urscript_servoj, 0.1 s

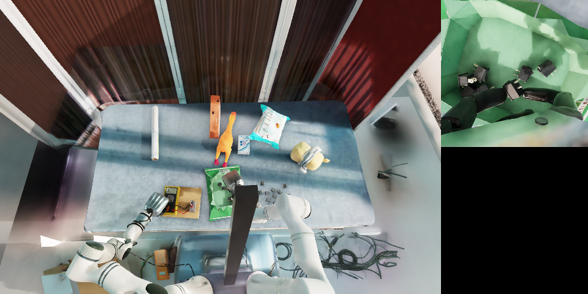R joints 84 -100 -2 -78 -9 48 -39, 464 -27 40, -9 15 -98, 90 43 -2, 17, tips 5 98 109, -8 116 140, -16 79 91, -33 80 78, -49 78 65. L joints -32 -78 5 -78 89 53 7, 376 281 40, -3 -27 -96, 92 -39 9, 0, tips -14 100 105, 5 105 143, 11 79 90, 26 80 78, 42 87 67. Camera 51 23 1303, 45 -2 -89, -5 -100 -1
servoj([1.4589, -1.7377, -0.0284, -1.3602, -0.1575, 0.8422, -0.6734]) # right
rq_move(213) # right
set_thumb([0.005, 0.098, 0.109]) # right
set_index([-0.008, 0.116, 0.140]) # right
set_middle([-0.016, 0.079, 0.091]) # right
set_ring([-0.033, 0.080, 0.078]) # right
set_little([-0.049, 0.078, 0.065]) # right
servoj([-0.5512, -1.3604, 0.0944, -1.3682, 1.5517, 0.9215, 0.1192]) # left
rq_move(255) # left
set_thumb([-0.014, 0.100, 0.105]) # left
set_index([0.005, 0.105, 0.143]) # left
set_middle([0.011, 0.079, 0.090]) # left
set_ring([0.026, 0.080, 0.078]) # left
set_little([0.042, 0.087, 0.067]) # left

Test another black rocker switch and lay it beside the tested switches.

servoj([1.5699, -1.6253, 0.0097, -1.4602, -0.1331, 0.7274, -0.7034]) # right
rq_move(255) # right
set_thumb([-0.014, 0.100, 0.106]) # left
set_index([0.005, 0.104, 0.142]) # left
